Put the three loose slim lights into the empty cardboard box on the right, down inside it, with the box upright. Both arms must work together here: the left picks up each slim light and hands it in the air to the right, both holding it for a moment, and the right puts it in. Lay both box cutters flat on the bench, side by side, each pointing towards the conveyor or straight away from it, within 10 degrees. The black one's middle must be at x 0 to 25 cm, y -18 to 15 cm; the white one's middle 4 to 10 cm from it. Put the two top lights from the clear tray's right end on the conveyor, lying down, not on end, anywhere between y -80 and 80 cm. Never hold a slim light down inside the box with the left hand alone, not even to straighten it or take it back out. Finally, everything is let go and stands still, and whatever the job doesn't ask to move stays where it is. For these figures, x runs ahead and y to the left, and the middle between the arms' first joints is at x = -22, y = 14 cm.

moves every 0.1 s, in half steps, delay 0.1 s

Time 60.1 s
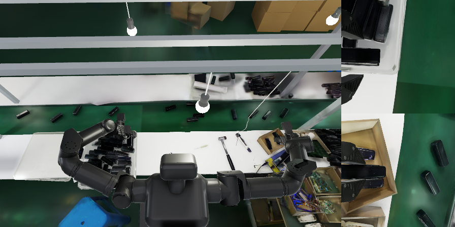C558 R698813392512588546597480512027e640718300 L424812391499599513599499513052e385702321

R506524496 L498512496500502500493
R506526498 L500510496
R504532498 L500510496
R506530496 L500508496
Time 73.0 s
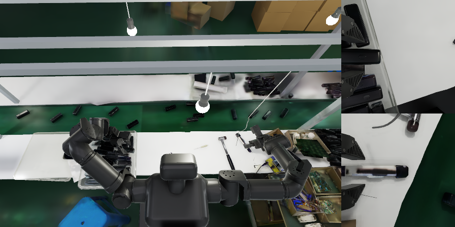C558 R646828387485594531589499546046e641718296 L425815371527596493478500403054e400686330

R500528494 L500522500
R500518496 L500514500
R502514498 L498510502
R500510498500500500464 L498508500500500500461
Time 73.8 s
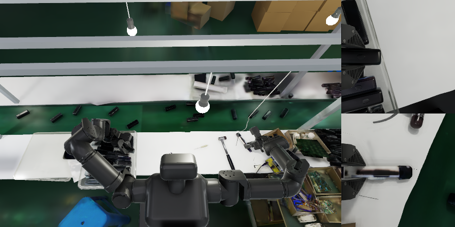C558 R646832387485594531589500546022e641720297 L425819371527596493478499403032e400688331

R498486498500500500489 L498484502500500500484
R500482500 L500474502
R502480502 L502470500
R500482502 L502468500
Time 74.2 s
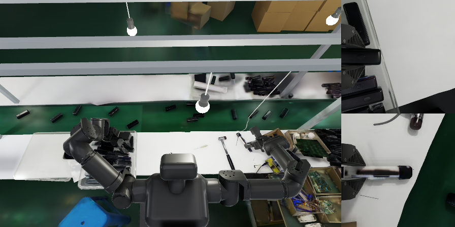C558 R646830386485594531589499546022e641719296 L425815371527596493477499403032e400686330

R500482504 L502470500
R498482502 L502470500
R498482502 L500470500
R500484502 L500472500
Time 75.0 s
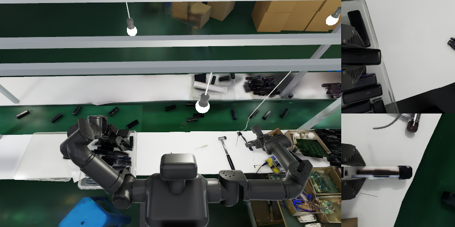C558 R646826387485594531589500546022e641717295 L425807371527596493478499403032e401681326

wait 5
L505500512
L511500523500496500490
L519502545502494500490
L523502555500494502490
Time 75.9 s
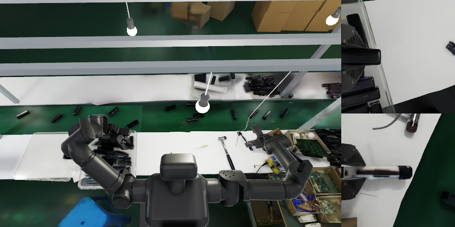C558 R646826387485594531589500546022e641717295 L427807376527596494480499402032e402682329

L526502561500492502490
L526502561502492500490
L524502561500494500490
L526502561500494500490
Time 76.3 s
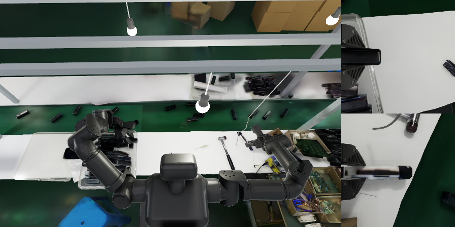C558 R646826387485594531589500546022e641717295 L433807388527596495486499401032e406685335

L528502563502492500490
L526504561500492500490
L526504561500492502490
L526504561502492502490
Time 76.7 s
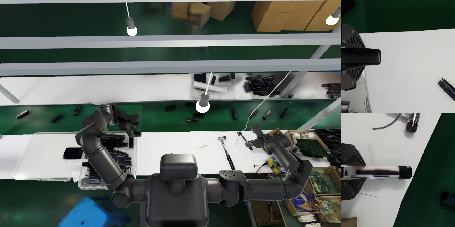C558 R646826387485594531589500546022e641717295 L438807400527596497492499400032e411690342

L526504561502492500490
L526506561500492500490
L526510561500492500490
L526510563500492500490
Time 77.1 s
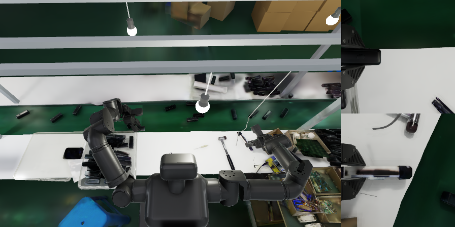C558 R646826387485594531589500546022e641717295 L444808412528596499498499400032e417695348

L523516559500492500490
L525522559502492500490
L521538549502492500490
L516548541500492502490
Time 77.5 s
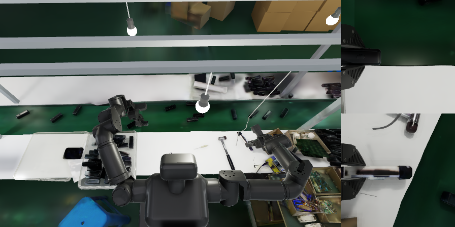C558 R646826387485594531589500546022e641717295 L449812423528596501504500400032e422704354

L509560524498492502490
L507564514500492500490
L500566506500490500490
L500566502500492500490
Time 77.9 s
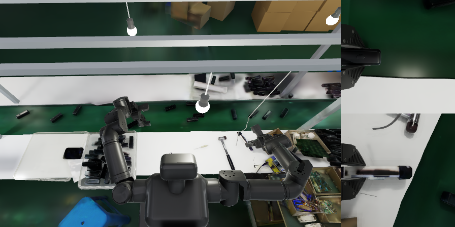C558 R646826387485594531589500546022e641717295 L450824427527596502510499401032e426714357

L500550502
L500536500
L502520504
L502512502
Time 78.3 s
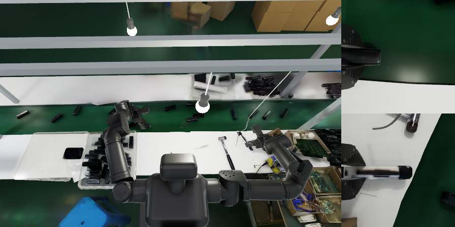C558 R646826387485594531589500546022e641717295 L450832427527596502512499401032e426721358

L500504504502498500524e490508497
L500500504502498500524e490504497
L502500502500498498519
L500502500500500500507
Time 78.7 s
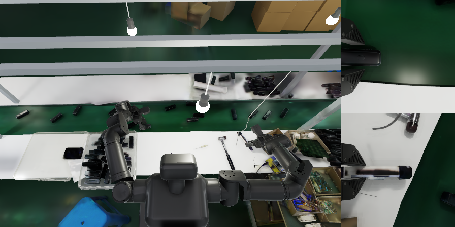C558 R646826387485594531589500546022e641717295 L450833427527596503512499401052e426721358

L500494500
L500484500
L496456502
L494434500
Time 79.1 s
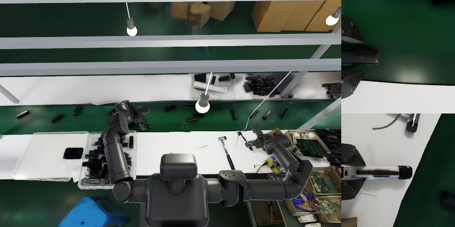C558 R646826387485594531589500546022e641717295 L451829427527596502512499401053e425717357

L496422502
L498424500
L496424502
L496424502
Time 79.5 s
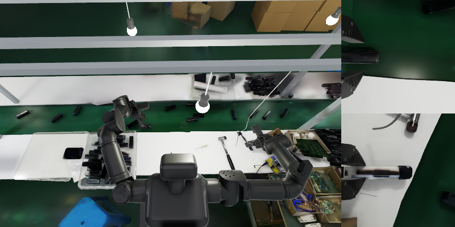C558 R646826387485594531589500546022e641717295 L450814427527596502512499401053e424707355

L498454502
L498486500
L498502496
hold
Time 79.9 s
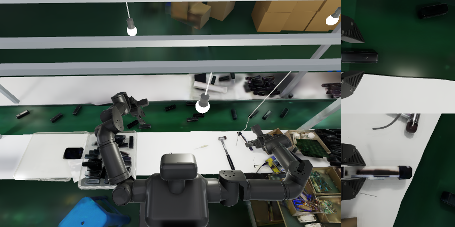C558 R646826387485594531589500546022e641717295 L450808427527596503512500401053e423703354

hold
hold
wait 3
R501496490e500494492
R504480464500500498490e500474468
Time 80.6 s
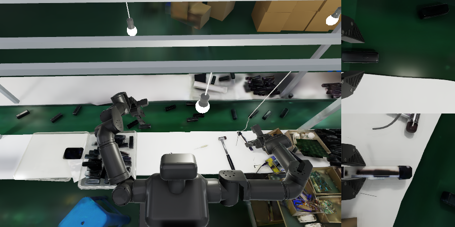C558 R646825386485594531589499546022e641715292 L450808427527596503512500401053e423703354

R504466430500502496490e498450438
R498456400500504494490e491436410
R483456379500508498490e480434391
R463460374500510504490e469440384
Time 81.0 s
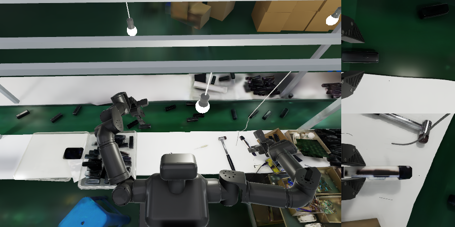C558 R645817368488594531590497543022e639706279 L450808427527596503512500401053e423703354

R451470385502512506490e462452392
R449478411502512506490e463466412
R461488444502508506490e475482443
R483496479e489494477
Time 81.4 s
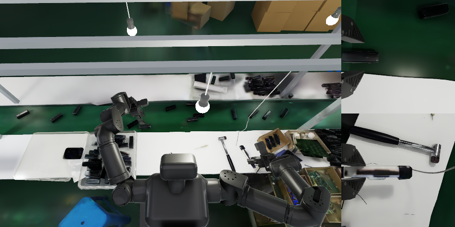C558 R636812349487593533593500537022e633698262 L450808427527596503512499401053e423703354

R498500494
hold
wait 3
R492504506e504504506
R470508528504500506490e511514513
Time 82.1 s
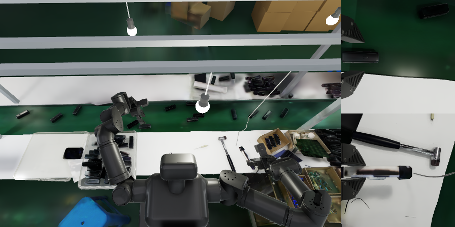C558 R636812349487593534593500536022e633698261 L450808427527596503512499401053e423703354

R433514556511498513490e517528525
R400518580517496519490e524542537
R371518594521498523490e529552550
R346512605522500527490e530560564
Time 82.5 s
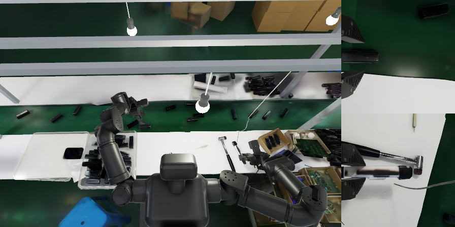C558 R618815364477586545593506536022e636705268 L450808427527596503512499401053e423703354

R324506606520500531490e529568580
R312494603518502533490e523570593
R305488591512506533490e514568605
R304484577506508532490e503564618
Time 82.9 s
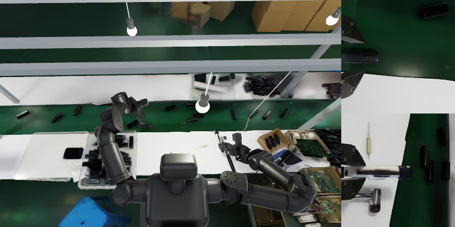C558 R583814386462573557592522533022e640718285 L450808427527596503512499401053e423703354

R307484555500508528490e491556627
R319490530493508520490e477546630
R334502506485508513490e466536632
R355510486480506505490e454522633
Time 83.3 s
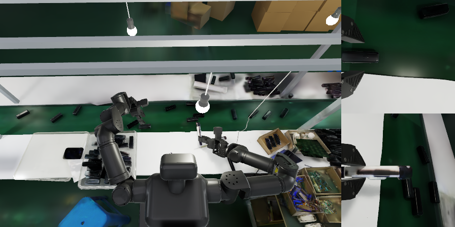C558 R548813394457570557590537522022e637727310 L450808427527596503512499401053e423703354

R380518471480506495490e443508627
R407528453477506487490e435498620
R434534438475504479490e428488608
R464534438476504473490e425480594
